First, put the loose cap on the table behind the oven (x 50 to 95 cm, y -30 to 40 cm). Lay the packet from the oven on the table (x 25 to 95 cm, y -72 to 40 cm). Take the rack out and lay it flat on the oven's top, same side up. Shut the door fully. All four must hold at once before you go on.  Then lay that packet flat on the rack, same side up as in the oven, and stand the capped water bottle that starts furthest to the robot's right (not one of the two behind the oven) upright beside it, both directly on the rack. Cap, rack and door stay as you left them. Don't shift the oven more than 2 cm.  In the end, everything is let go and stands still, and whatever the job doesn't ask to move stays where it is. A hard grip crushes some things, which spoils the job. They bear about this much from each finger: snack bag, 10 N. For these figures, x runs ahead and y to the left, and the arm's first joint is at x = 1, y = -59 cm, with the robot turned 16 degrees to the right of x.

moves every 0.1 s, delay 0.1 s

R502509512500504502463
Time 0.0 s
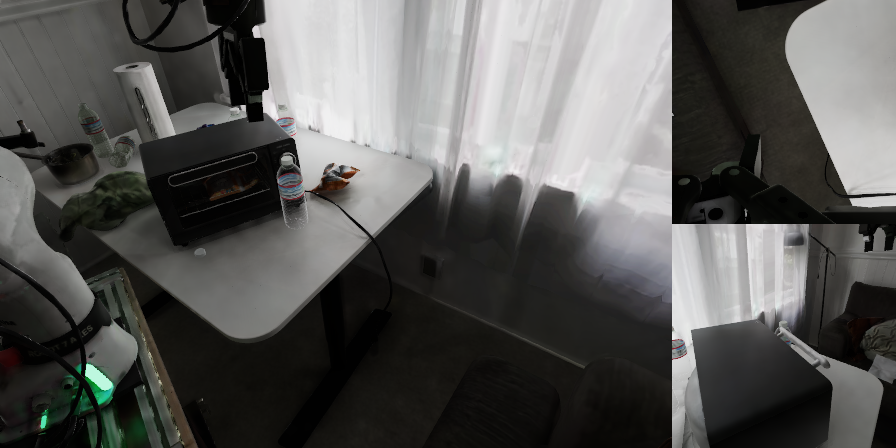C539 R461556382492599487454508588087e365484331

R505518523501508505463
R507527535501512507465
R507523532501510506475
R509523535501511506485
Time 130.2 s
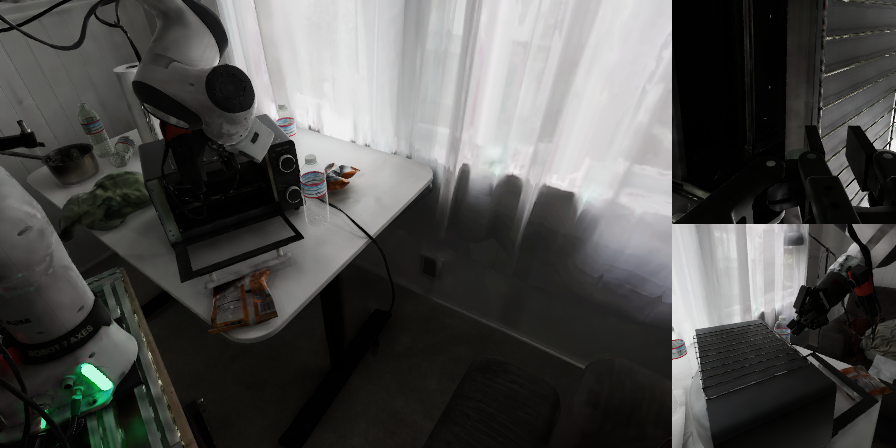C539 R424599445464564568470423557022e384481340

R499500496
hold
hold
hold
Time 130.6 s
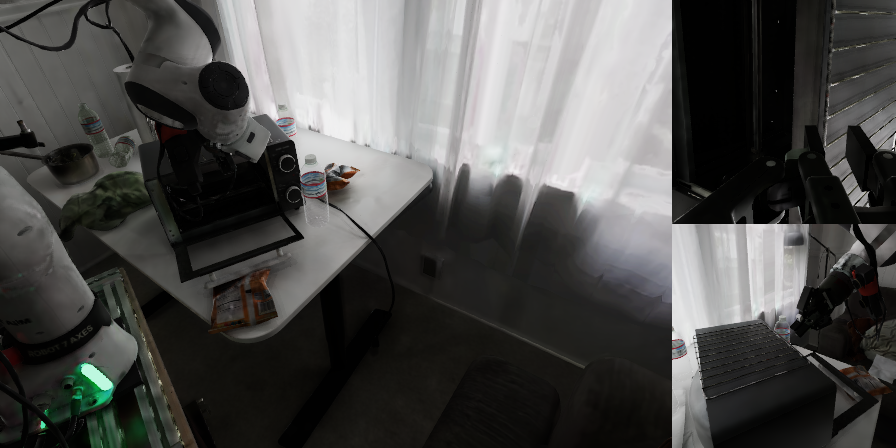C539 R423599444465565567469424557022e382481338

R501502501
R501502501
R500502501
R500502502
R500502502
R501502501
R501502501
R501501501
R501501502
R501500502
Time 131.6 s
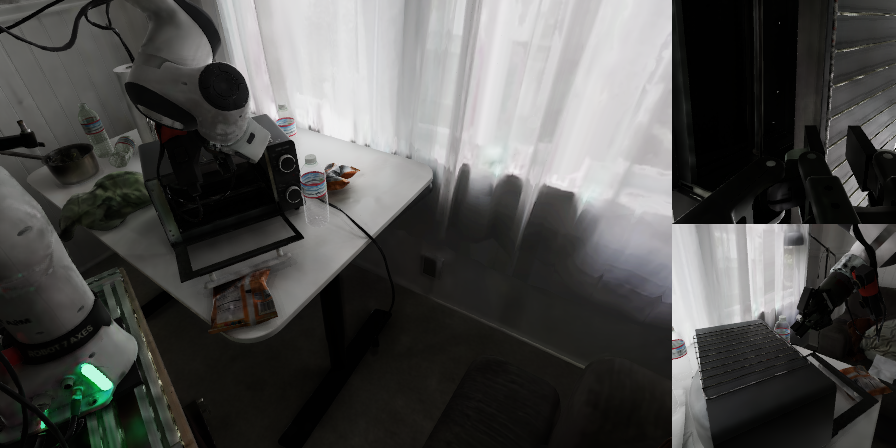C539 R423600444465565567469424558022e382481339

R502499502
R502499502
R502498502
R501499502
hold
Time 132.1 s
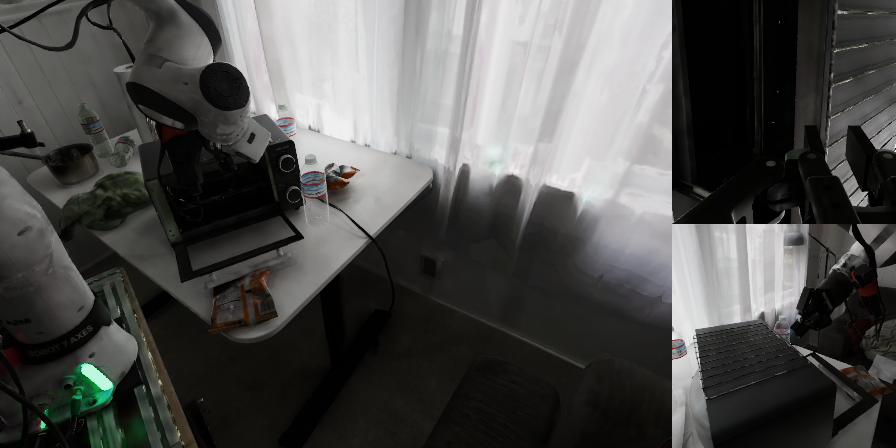C539 R423600444465565567469424557022e383481339

hold
hold
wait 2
R511505492500501500478
R522510483500501500478
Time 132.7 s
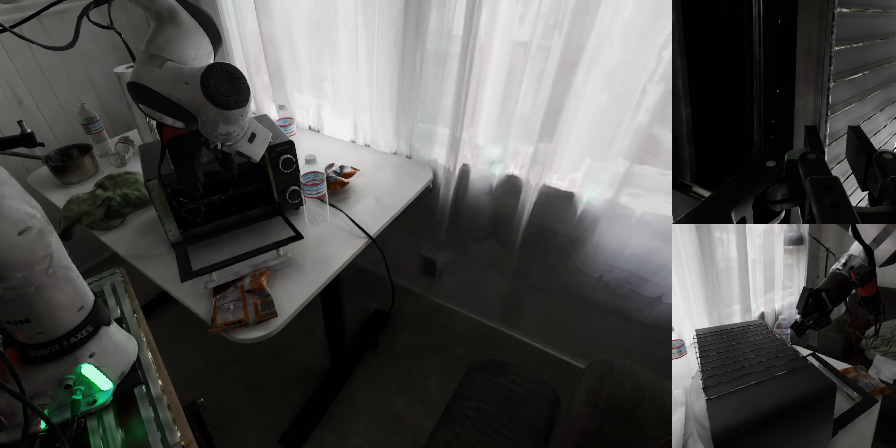C539 R424600444465565567469424558019e383481339

R531515477499501499480
R536518472499500500490
R536519472499500500500
R534518474
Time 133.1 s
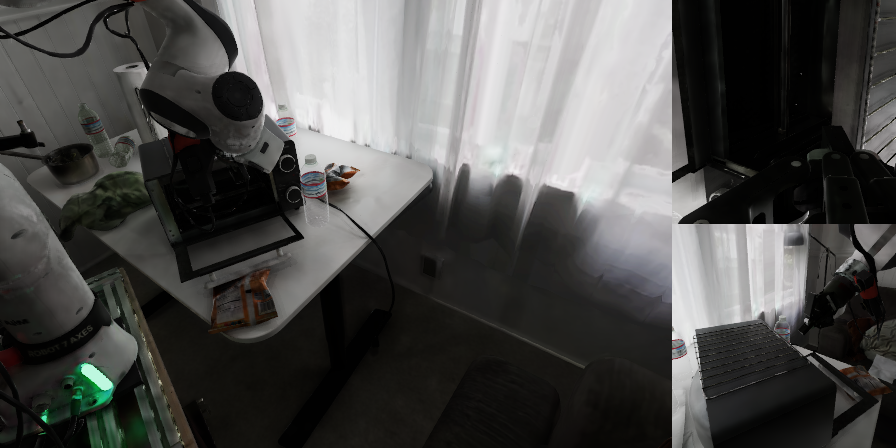C539 R434605437468567567469426560000e387481341

R532520475
R531522475500498501500
R529523476
R528527476499498501500
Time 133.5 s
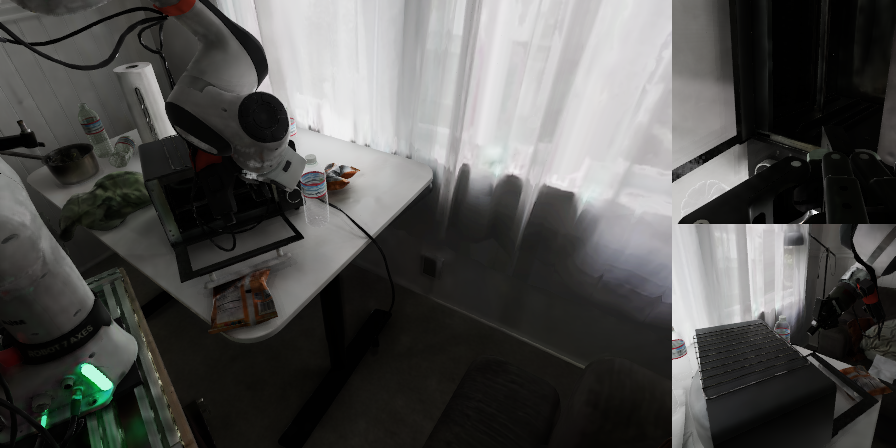C539 R444611429469568566469427561000e394482346

R527529476
R525530477
R524532477500498501500
R524533477
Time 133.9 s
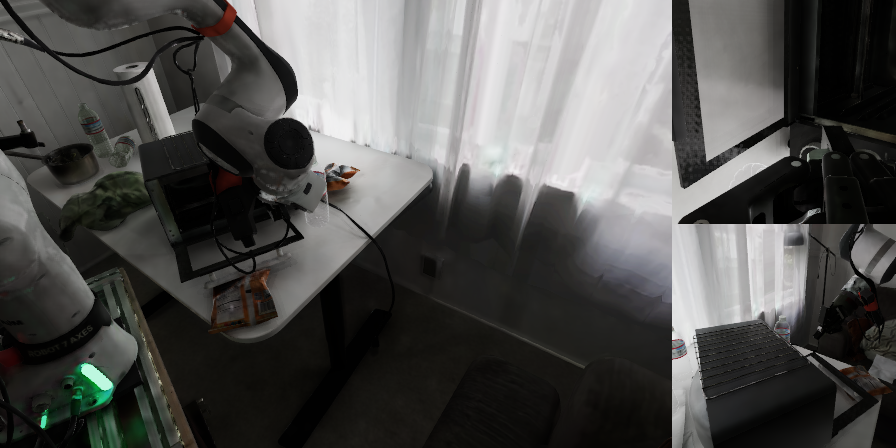C539 R452620422470570565469428562000e403484351

R523533478500498501500
R524533478
R525533478500498501500
R524533479
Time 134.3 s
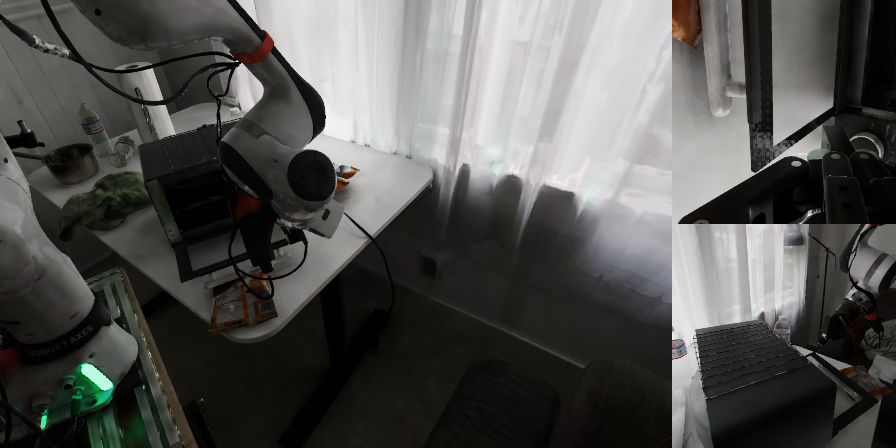C539 R460630415470571564469429564000e413488356

R525533479500498501500
R525534478
R524533479500498501500
R516532493
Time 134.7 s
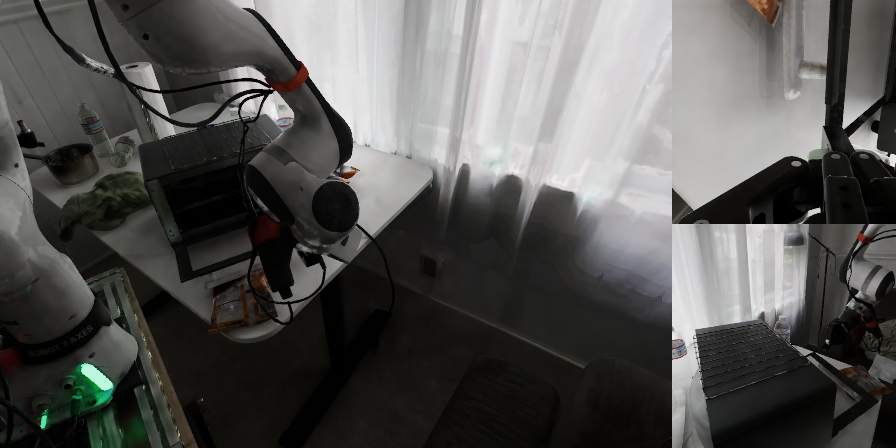C539 R467640408470572563468431565000e423494361

R507530508
R495523525
R488515537
R488503534
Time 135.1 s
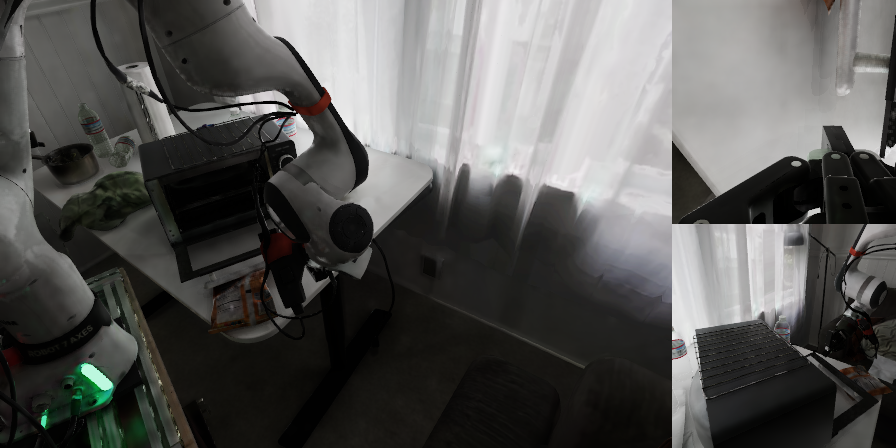C539 R467648411468571562469430564000e430499365

R491494526
R496480516497501496500
R499470511495502495500
R496453513490502493500
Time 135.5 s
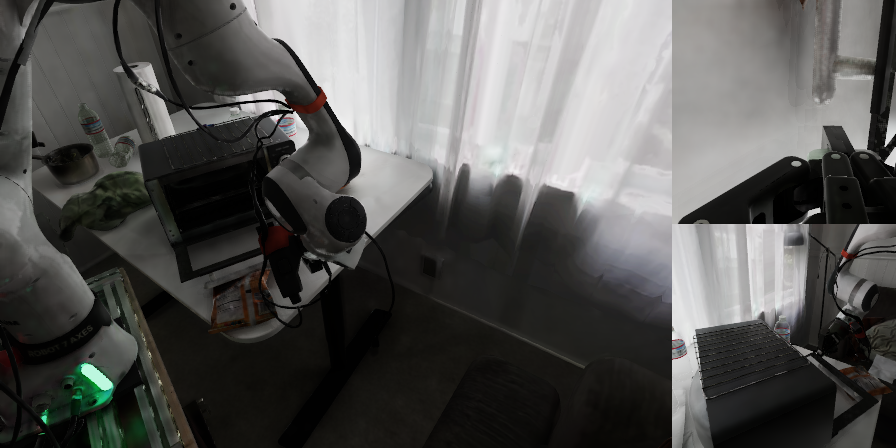C539 R466648417468573561466431564000e427498367

R489439515486502492500
R480429522483501491500
R474423528481501490500
R474440522487501492500
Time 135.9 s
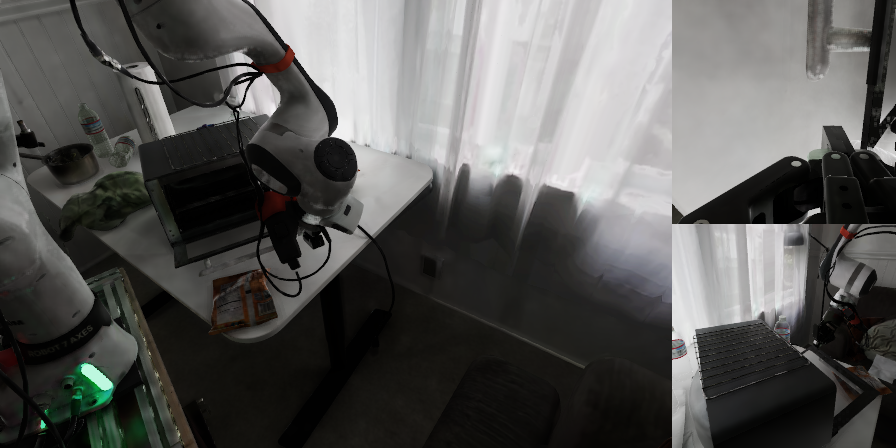C539 R467635422475585547461447575000e416491364

R474453519490502493500
R476467512491502495500
R479474509489502495500
R480475512489502495500
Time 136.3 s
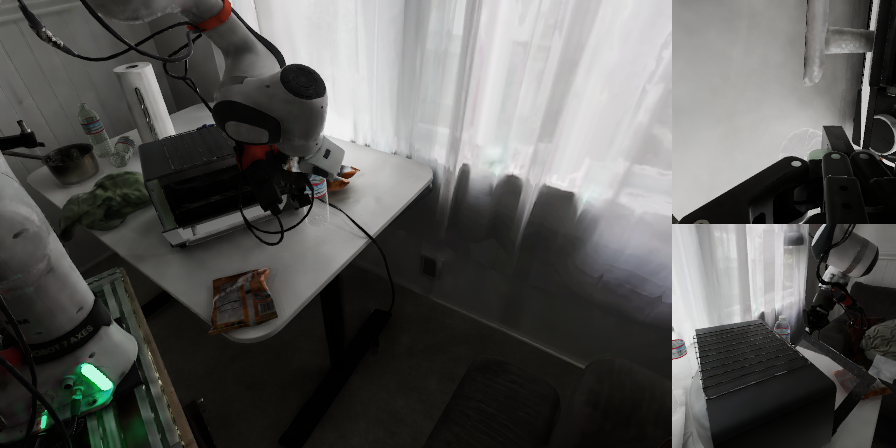C539 R462623429481591537458458580000e404485358

R479475516489502494500
R478475518489502494500
R478476518489501494500
R480477519490501494500
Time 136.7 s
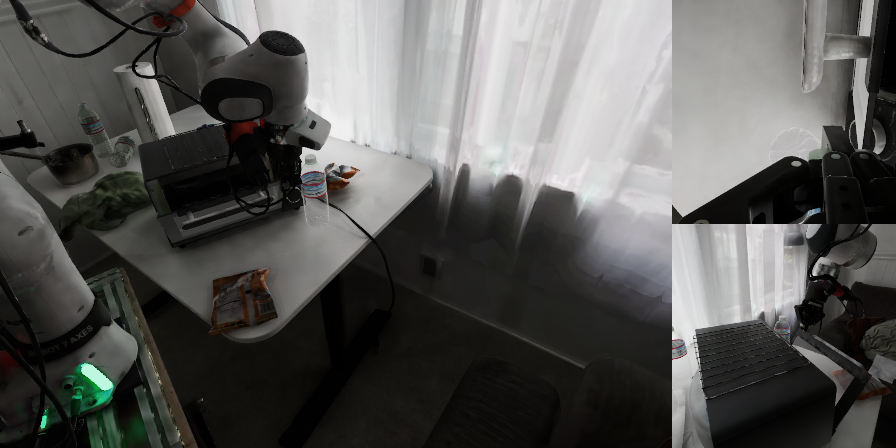C539 R458618435487596526456471585000e399484356

R480477525487502493500
R478477530484502492500
R480481526486502494500
R480484528484502493500
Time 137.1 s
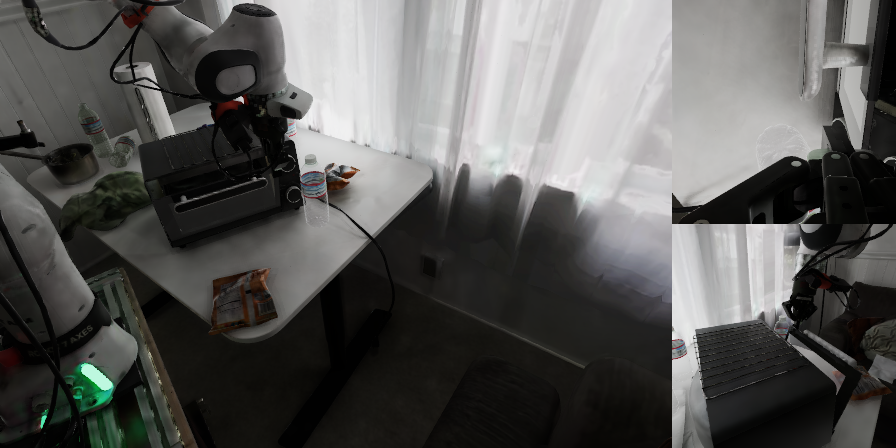C539 R453612443495599513454487588000e397483357

R481488529482501492500
R482492531480501491500
R482495533479501491500
R487498525483502493500
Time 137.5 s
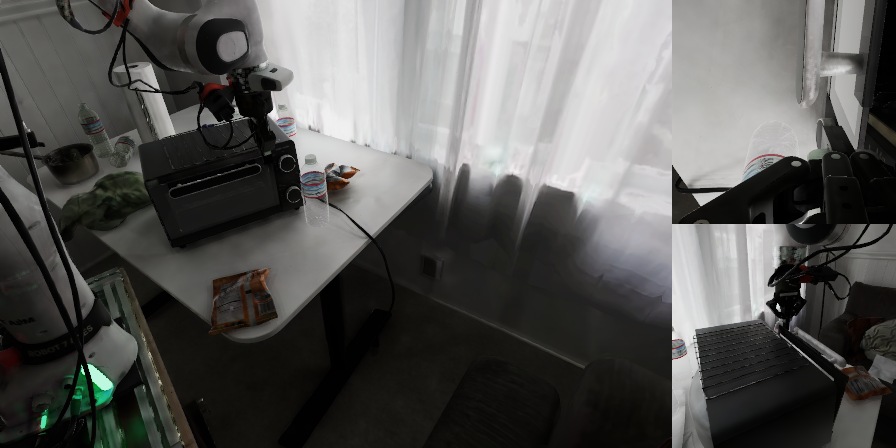C539 R448609451505600496453506588000e397484361

R494500517487502495500
R504500492491502497500
R510498471494502498500
R511496458496502499500
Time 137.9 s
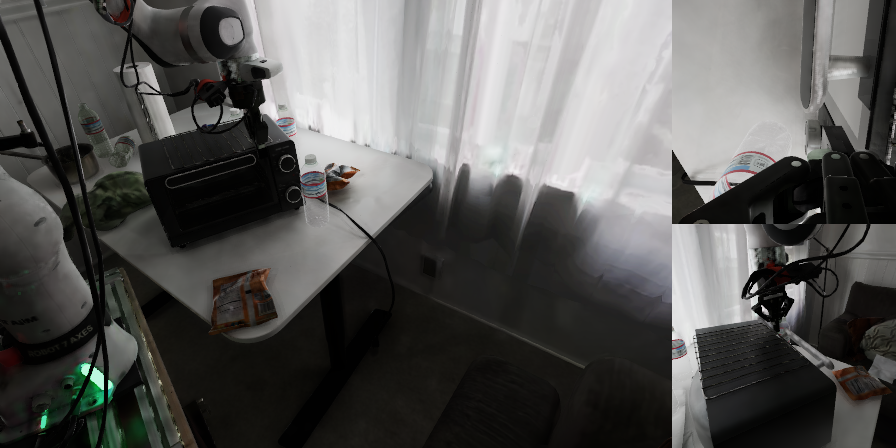C539 R447610454508599486454516587000e399486366

R509496448497502500500
R505496441
R502496441
R494503443498500501500
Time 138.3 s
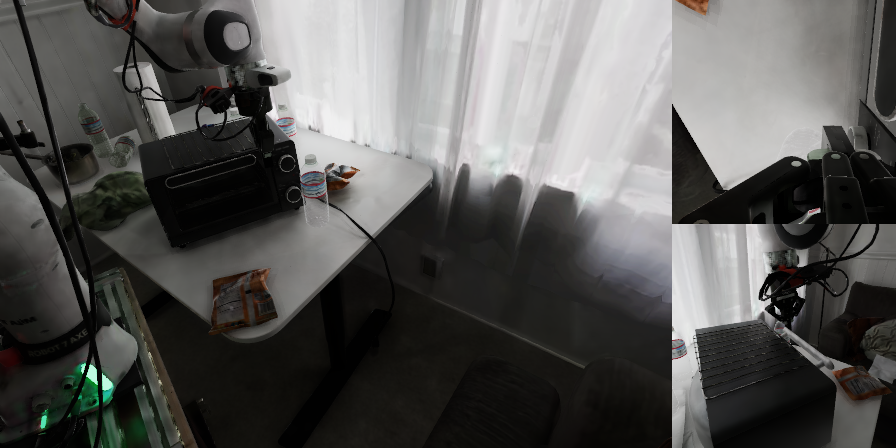C539 R451611442507598483457518588000e398485362

R487510446499501503500
R483515451499501503500
R479520454499502505500
R476523457499502506500
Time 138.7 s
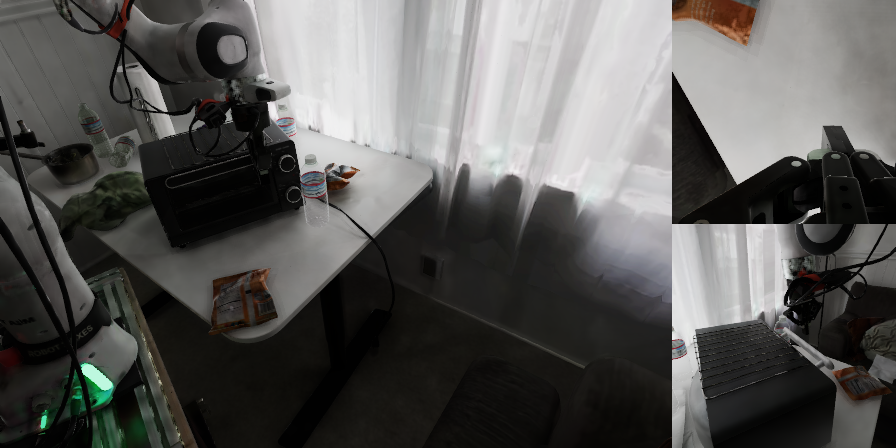C539 R449616429504598480458520589000e396483358

R475523461500503506500
R473524462500503507500
R473525462500504507500
R474523463500504507500
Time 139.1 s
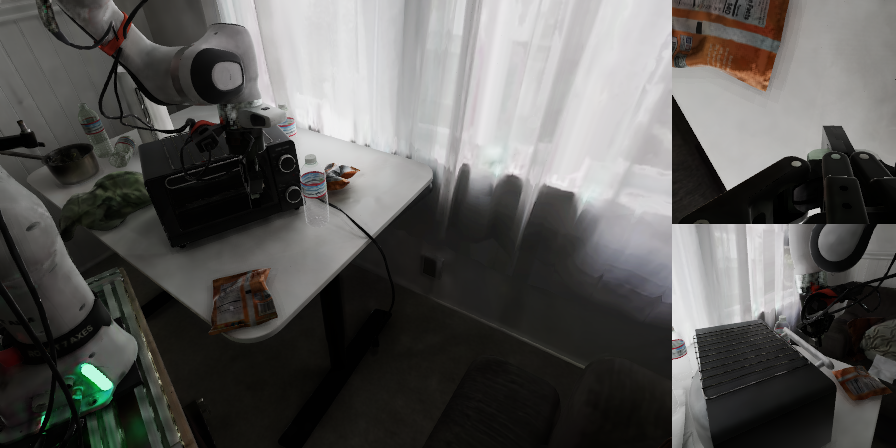C539 R443624419498597477460520589000e396483357

R474526466500504506500
R474529469500503506500
R475529473500503506500
R480523480501502505500
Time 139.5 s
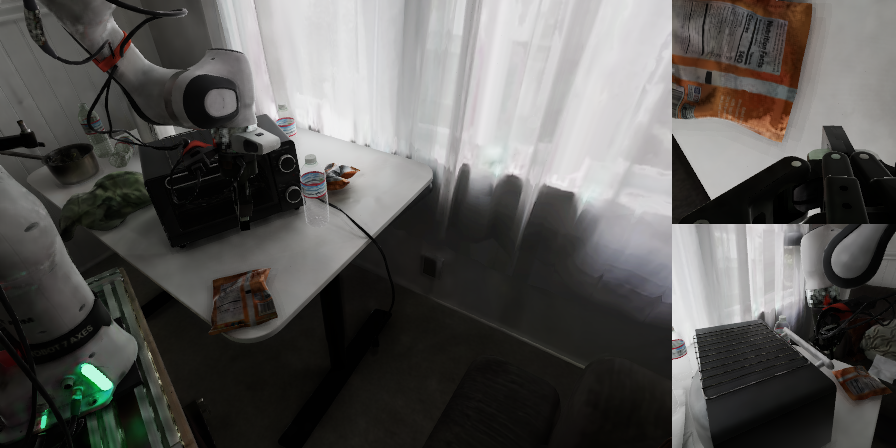C539 R436632411493597476462520590000e397483357

R484521487501502503500
R487519492
R487519494
R487517495
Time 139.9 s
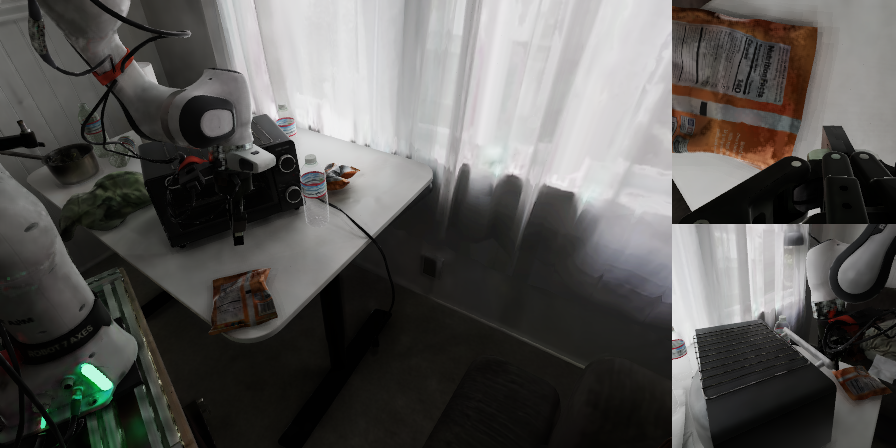C539 R434638408491597476462519590000e399484360

R487515495
R488513496
R488511497
R488510497
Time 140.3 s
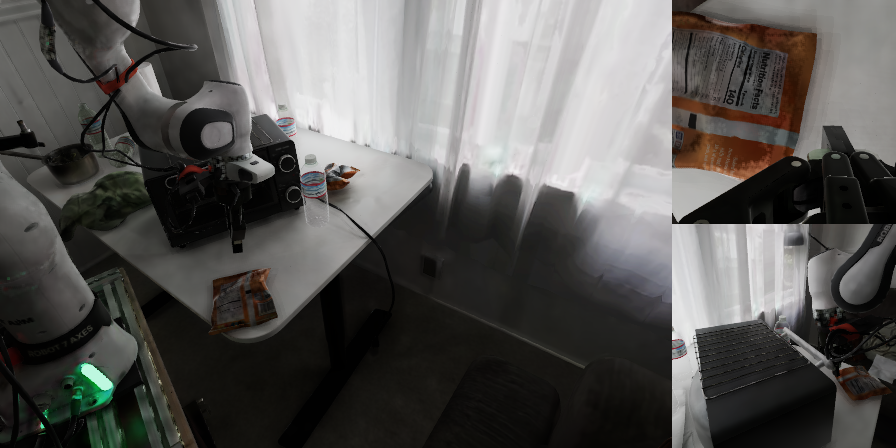C539 R432643408490597476461518590000e401485363

R488509498
R489508497
R490505497
R491503497
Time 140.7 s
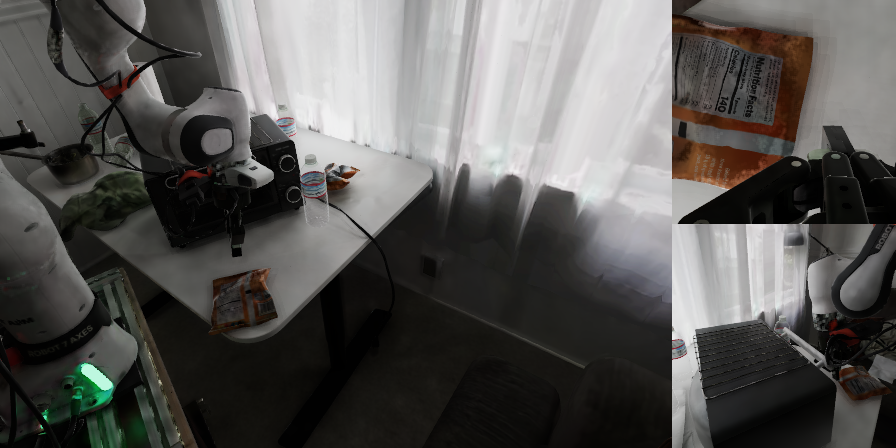C539 R431645408490597476461518590000e402486364

R492501497
R492500498
R492499498
R492499498
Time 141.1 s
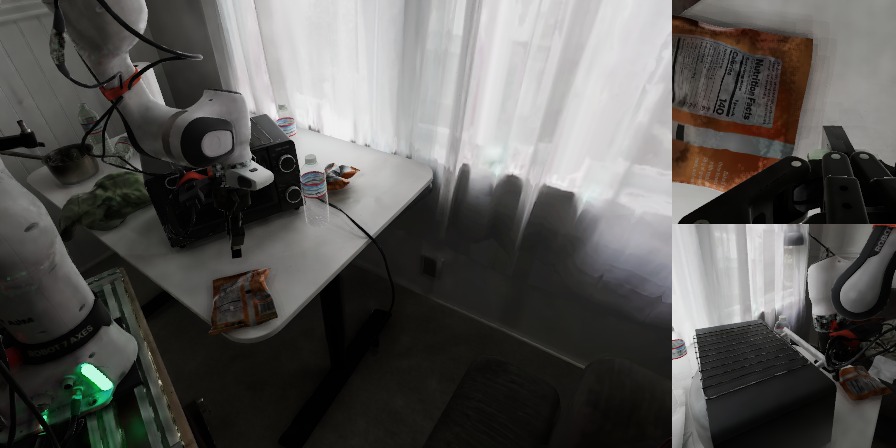C539 R431646408490597476461518590000e402486365

R492499498
R494498498
R497498499
R499497499
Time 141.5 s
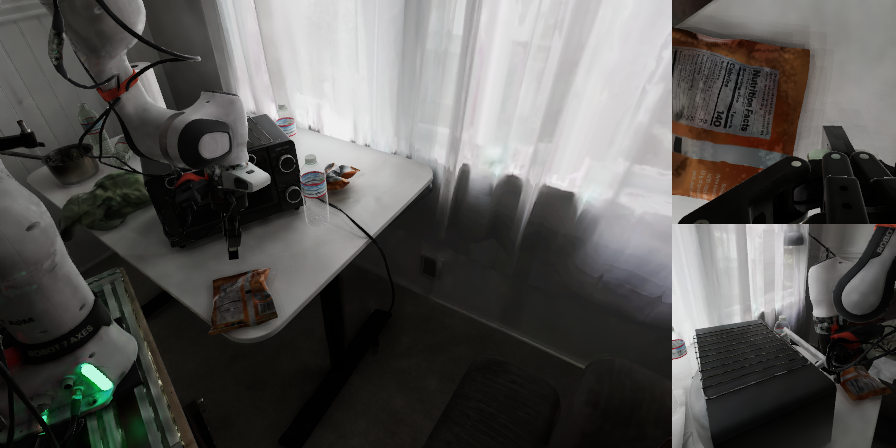C539 R429646407489597476462518591000e402486365

R501496499
R501497499
R501497499
hold
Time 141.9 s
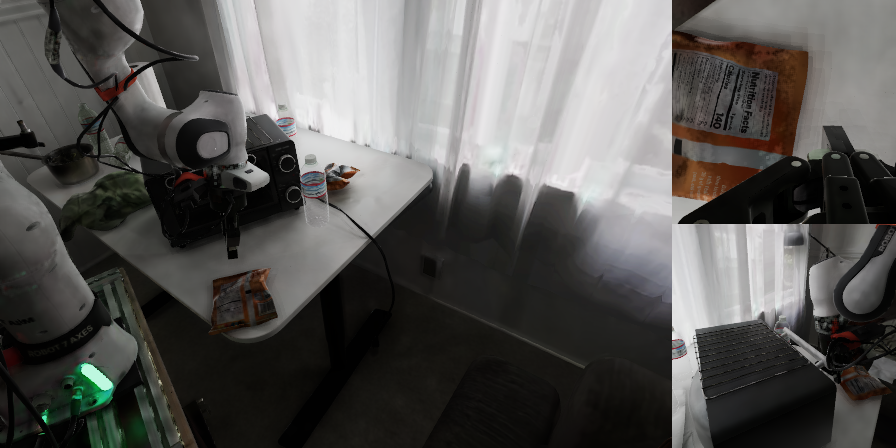C539 R429645407490597477463518591000e401486364

hold
hold
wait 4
R501509502503501501500
R502517504507503501500
